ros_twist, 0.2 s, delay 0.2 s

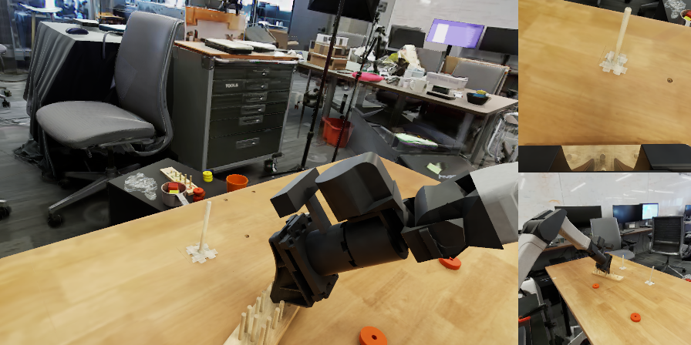R 519 268 28, 69 27 -67, 37 -93 1, 22. Camera 292 550 385, 67 -60 -43, -61 -78 13

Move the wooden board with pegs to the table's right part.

twist: {linear: {x: 0.000, y: 0.000, z: 0.000}, angular: {x: 0.00, y: 0.00, z: 0.00}}
gripper: {position: 0.000}
